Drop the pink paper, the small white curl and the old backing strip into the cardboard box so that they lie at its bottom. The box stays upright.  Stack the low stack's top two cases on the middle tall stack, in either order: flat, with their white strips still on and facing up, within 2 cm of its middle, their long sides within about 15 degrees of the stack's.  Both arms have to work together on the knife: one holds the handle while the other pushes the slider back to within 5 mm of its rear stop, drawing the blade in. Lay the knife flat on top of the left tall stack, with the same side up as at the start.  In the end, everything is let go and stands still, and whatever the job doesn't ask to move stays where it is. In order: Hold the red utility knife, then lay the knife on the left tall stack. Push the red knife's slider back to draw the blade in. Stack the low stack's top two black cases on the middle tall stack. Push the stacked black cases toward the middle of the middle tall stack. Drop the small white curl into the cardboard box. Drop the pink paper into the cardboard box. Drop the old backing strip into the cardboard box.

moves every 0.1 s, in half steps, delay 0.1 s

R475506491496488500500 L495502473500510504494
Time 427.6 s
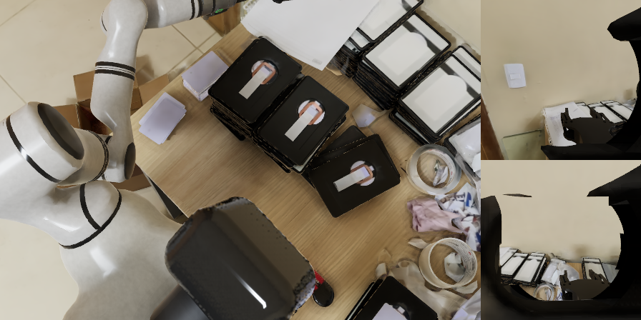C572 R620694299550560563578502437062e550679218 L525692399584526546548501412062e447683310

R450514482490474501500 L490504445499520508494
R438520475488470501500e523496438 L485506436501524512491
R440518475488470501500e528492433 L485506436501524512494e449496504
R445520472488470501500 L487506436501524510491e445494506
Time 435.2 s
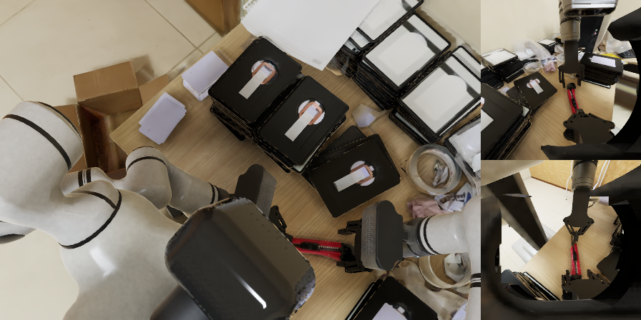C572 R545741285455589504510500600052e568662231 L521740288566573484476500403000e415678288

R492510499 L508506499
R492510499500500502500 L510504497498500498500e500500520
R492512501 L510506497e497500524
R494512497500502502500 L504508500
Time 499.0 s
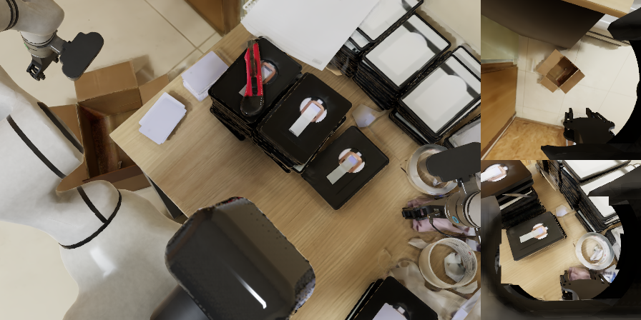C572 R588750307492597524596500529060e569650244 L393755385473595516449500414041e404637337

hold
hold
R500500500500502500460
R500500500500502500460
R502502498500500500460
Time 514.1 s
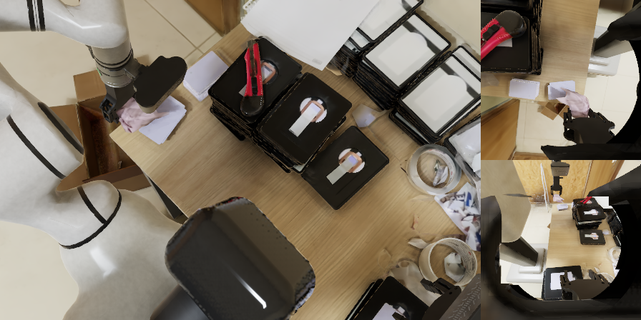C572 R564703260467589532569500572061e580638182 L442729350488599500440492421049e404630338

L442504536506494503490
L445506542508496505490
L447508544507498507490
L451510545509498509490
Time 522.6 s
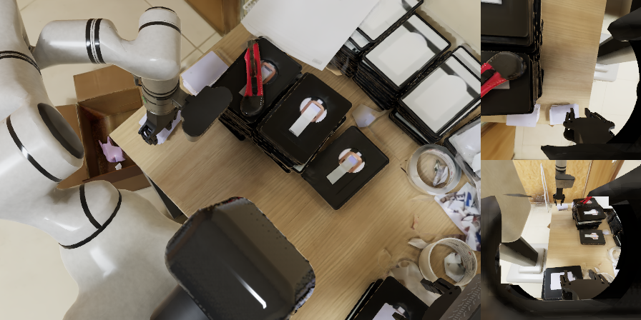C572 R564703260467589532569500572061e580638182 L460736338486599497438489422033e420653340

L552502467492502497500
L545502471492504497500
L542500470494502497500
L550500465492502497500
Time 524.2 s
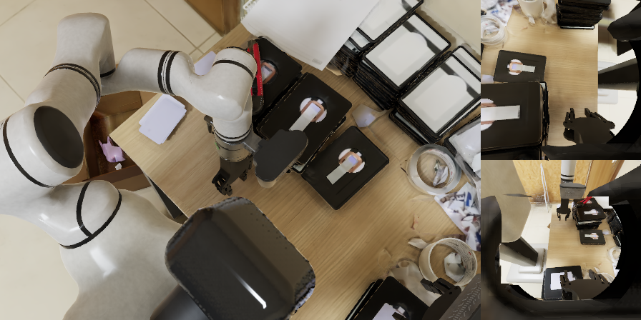C572 R564703260467589532569500572061e580638182 L496736313501599485434489426033e446665338

L542500466499502490500e522520480
L542500468499502490500
L550502463499498488500
L542500468499500490500
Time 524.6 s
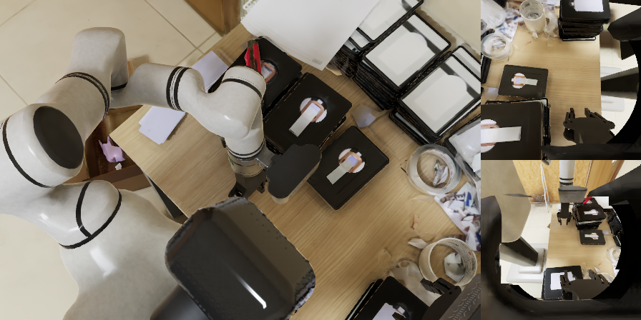C572 R564703260467589532569500572061e580638182 L505736307508599485434494425033e450668335

L545498473499502490500
L557500472499500488500
L543500477499500490500
L544500481497496492500
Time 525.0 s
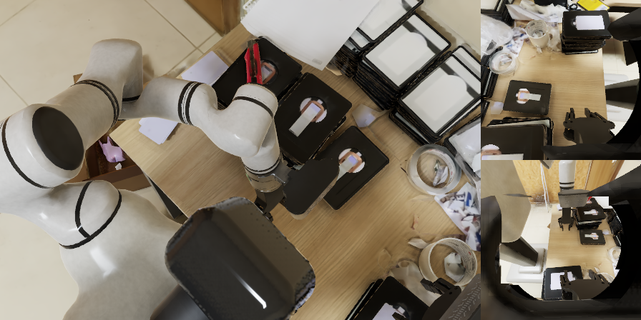C572 R564703260467589532569500572061e580638182 L515736301516597484433499426033e455670331

L559502480495488489500
L546500483495492491500
L546500487495492491500
L562502489493488489500
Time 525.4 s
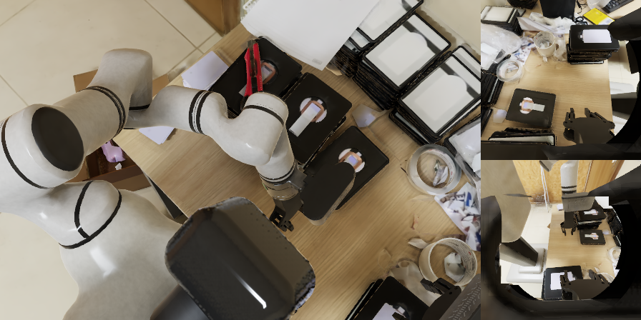C572 R564703260467589532569500572061e580638182 L525736298523596482438501422033e459671329

L549500489495492491500
L549500491495492493500e520494500
L563502495495488489500e524492501
L551500496497492492500
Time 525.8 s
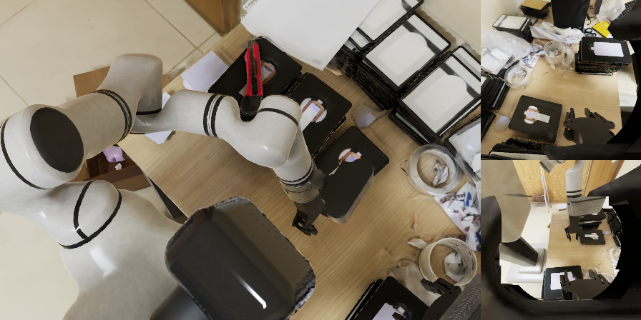C572 R564703260467589532569500572061e580638182 L536736296530593480444501417033e462672327

L549500495495490491500
L565500493493488489500
L549500493495492491500e520490502
L549500491495492491500e522488504
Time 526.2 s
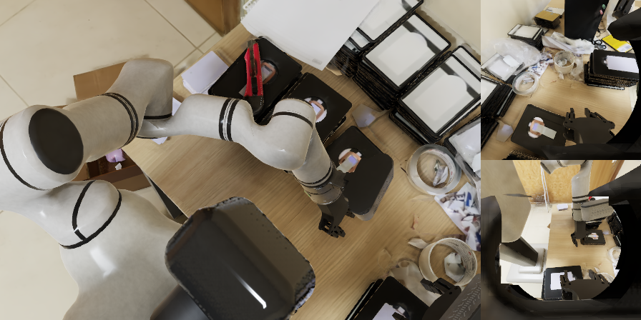C572 R564703260467589532569500572061e580638182 L547736295538590479450501413033e466672325

L563502499495488489500
L551500498497490492500
L549502489495492491500
L563506493493488489500e527490495
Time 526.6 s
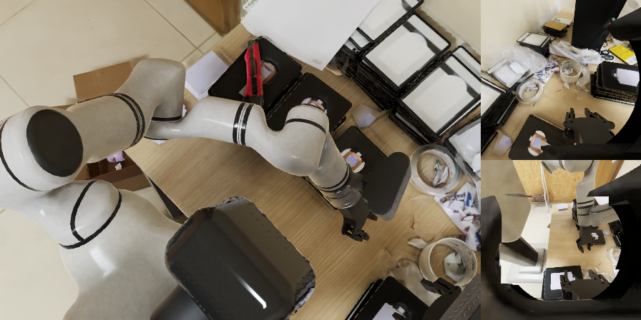C572 R564703260467589532569500572061e580638182 L558737294545587479457501410033e470670325

L545504493495492491500e521484506
L541506494
L546516501500496500500
L547512489
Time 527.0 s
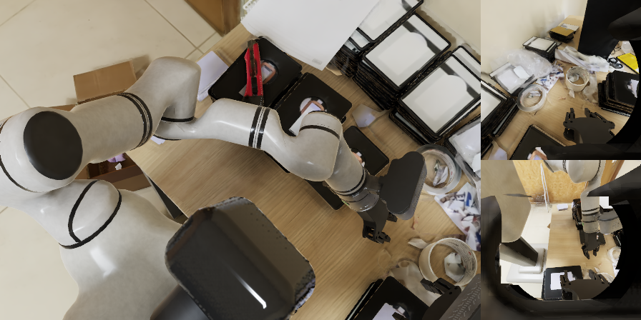C572 R564703260467589532569500572061e580638182 L568739293550584480462500408033e475668324

L528506485e526482501
L521508490e521480506
L524510503
L522510500
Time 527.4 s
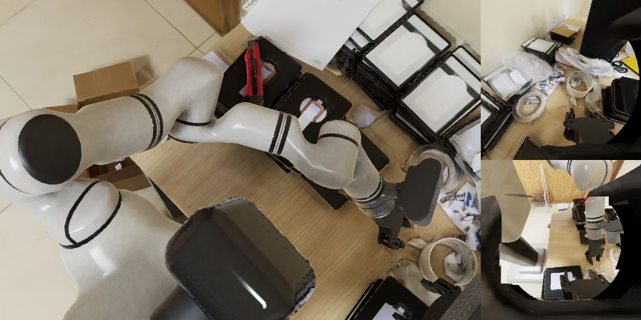C572 R564703260467589532569500572061e580638182 L574741292550584479462500407033e481665322

L517508492
L515508494e516484502
L513508495e515482506
L516504502
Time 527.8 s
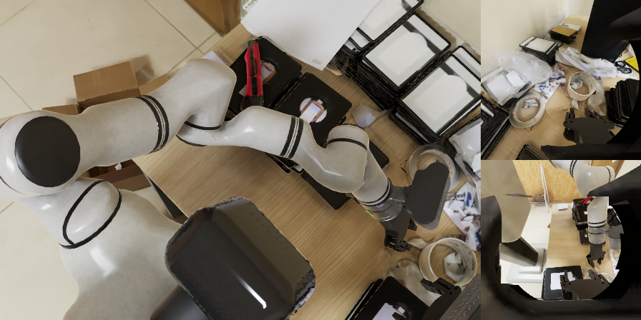C572 R564703260467589532569500572061e580638182 L577743290550584479462499407033e485663320

L514506504
L508506497
L505502494
Le503492508
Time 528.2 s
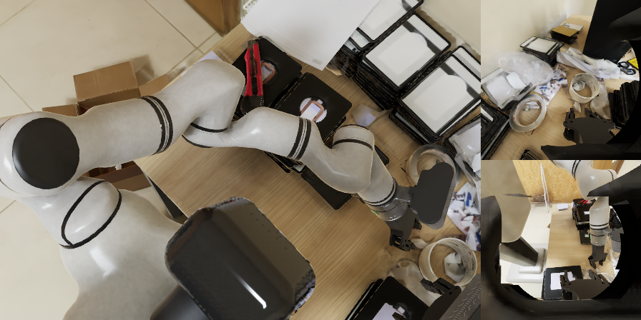C572 R564703260467589532569500572061e580638182 L579744291550584480462500407033e488661319

Le501492510
L503496506
L501498506
L498502504
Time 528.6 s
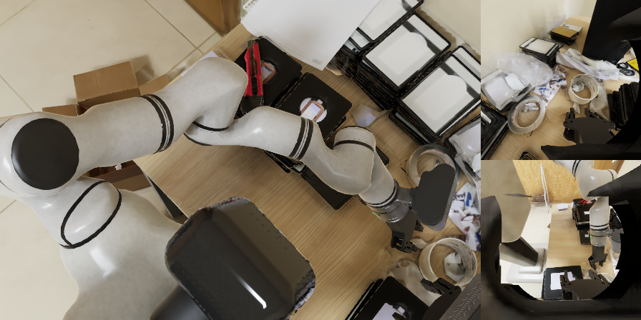C572 R564703260467589532569500572061e580638182 L580744290550584479462500407033e488660319

hold
hold
hold
hold
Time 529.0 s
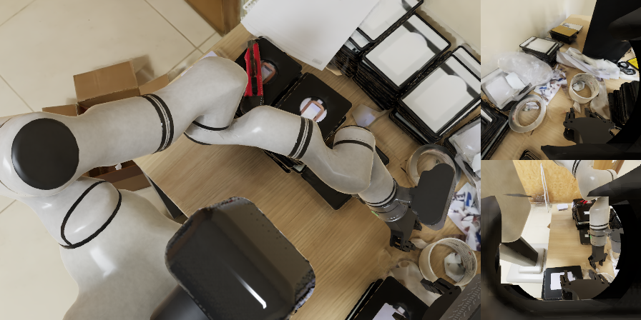C572 R564703260467589532569500572061e580638182 L579744290550584479462500407033e488660319

hold
L504504498
L508508497500500498500
L509508493
L509508491
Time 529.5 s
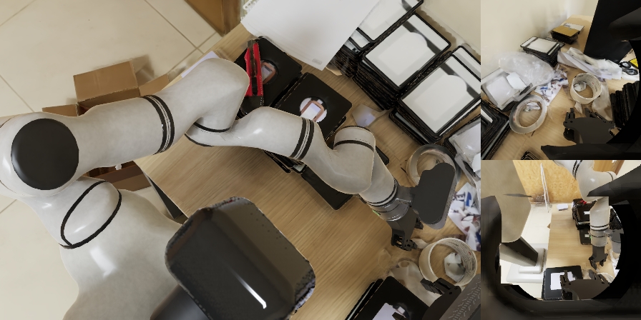C572 R564703260467589532569500572061e580638182 L580745291551584480463500407033e489660319

L509510491
L507510491e515488494
L507510489e515486494
L514504498
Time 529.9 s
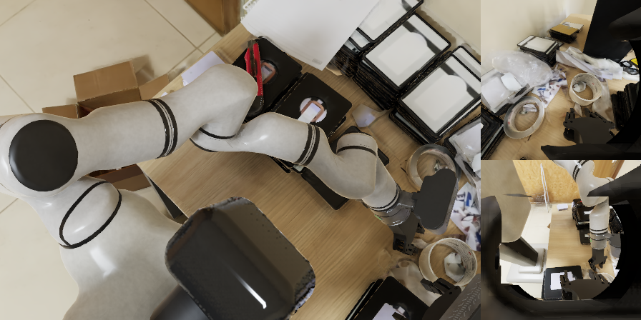C572 R564703260467589532569500572061e580638182 L582747290551584480462500407033e491659316

L511506495
L507508489
L507512489
L507510491
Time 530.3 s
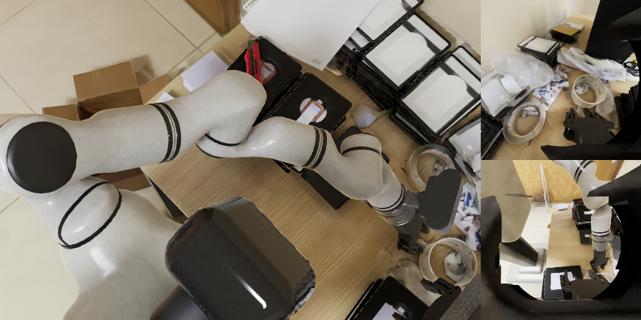C572 R564703260467589532569500572061e580638182 L584749290551584480462501407033e493658313

L503508488
L501506492
L498506496e504494504
L498504496e501494506
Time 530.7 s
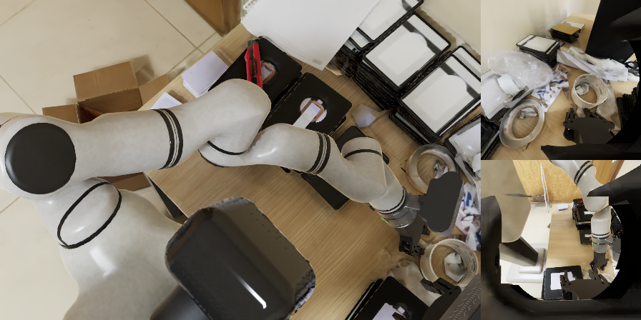C572 R564703260467589532569500572061e580638182 L585750289551584480462500407033e495658311

L502500502
L498502504
L498504504
L498504502
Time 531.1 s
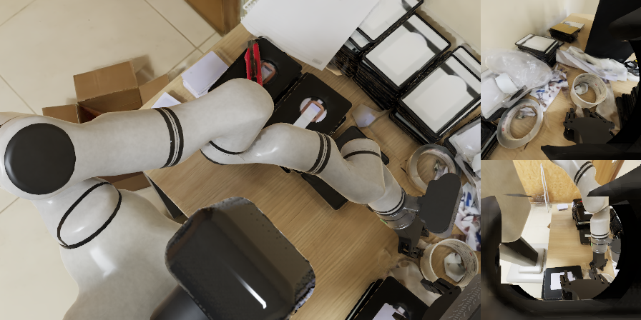C572 R564703260467589532569500572061e580638182 L585751289551584479462500407033e495658311

L496504502
L496504498
L496506502
L496506502e501494508
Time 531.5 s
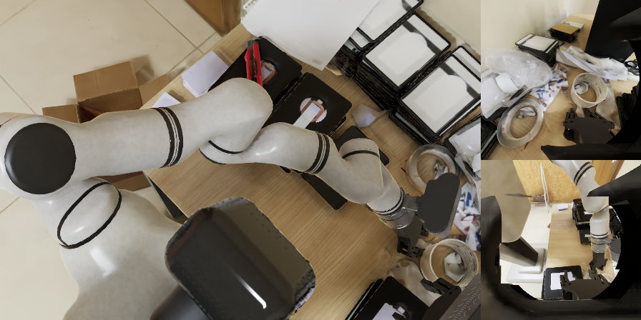C572 R564703260467589532569500572061e580638182 L584751289551583479462500407033e495658311

L494508501e501492508
L500500500500500500500
hold
hold
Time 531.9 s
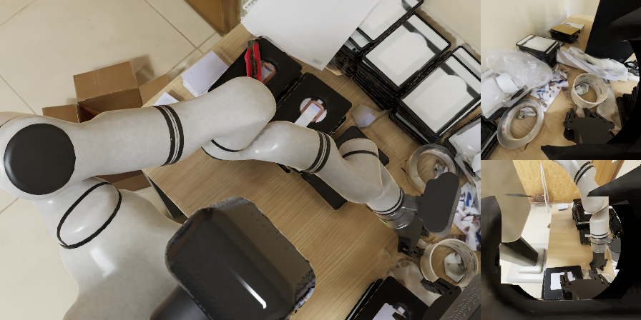C572 R564703260467589532569500572061e580638182 L585751289552583479463500407033e495657312

hold
L498502500500500500495
L498502500500500500495
L500504500500500500494
L500504500500500500494
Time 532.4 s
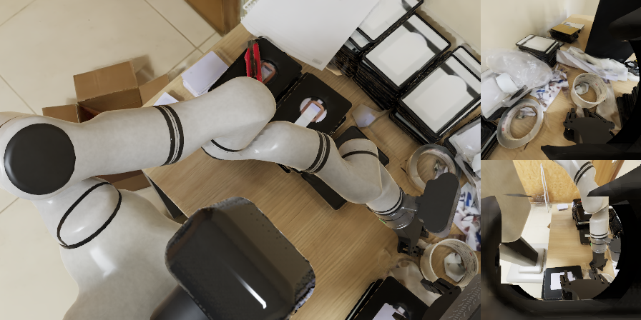C572 R564703260467589532569500572061e580638182 L585751289552583479462500407028e495657312

L498504498500500500494
L498502500500500500494
L498502500500500500494
L498502500500500500494
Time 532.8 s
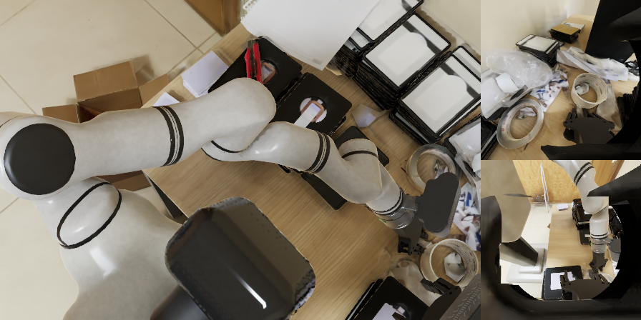C572 R564703260467589532569500572061e580638182 L585751289552583479463500407020e495657312

L498502500500500500494
L498502500500500500494
L500502500500500502495
L487492505500500502495
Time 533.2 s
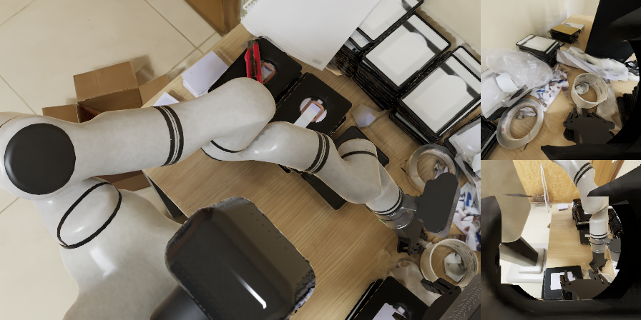C572 R564703260467589532569500572061e580638182 L585751289552583479463500407018e495657313

L477484508500500500507
L471466527
L468452535
L456452535504502500500
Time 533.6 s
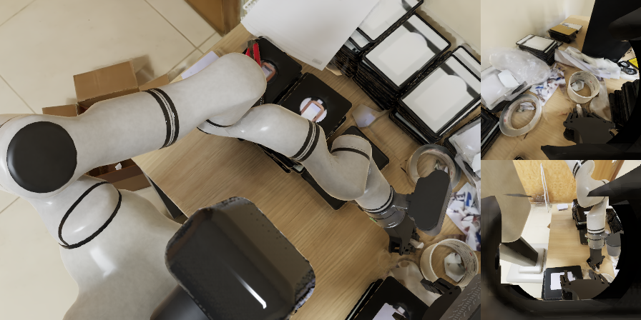C572 R564703260467589532569500572061e580638182 L579747288551583478462499407018e491654322

L448460534
L444472530508506505500
L443482524509510509500
L440488517509512509500
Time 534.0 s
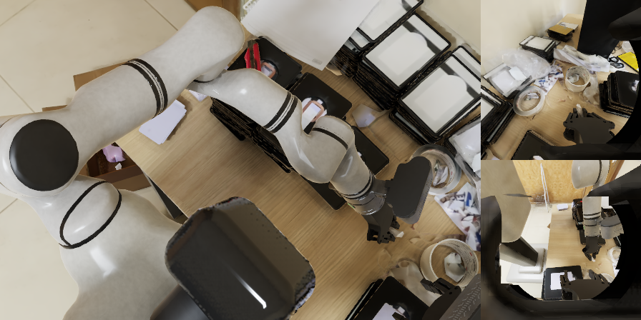C572 R564703260467589532569500572061e580638182 L567740292548585479459500409018e485648334

L434492515507512509500
L432492517507510511500
L434490515507510511500
L434492513507512511500
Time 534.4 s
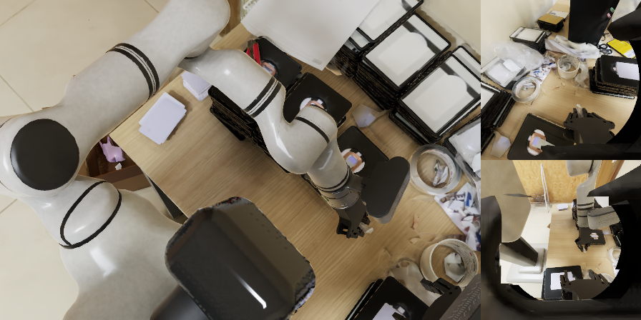C572 R564703260467589532569500572061e580638182 L553739294539590479451501413018e481644340

L432492513507510511500
L432492513507510509500
L434492511509512509500e474492517
L434492515509512511500e474494515
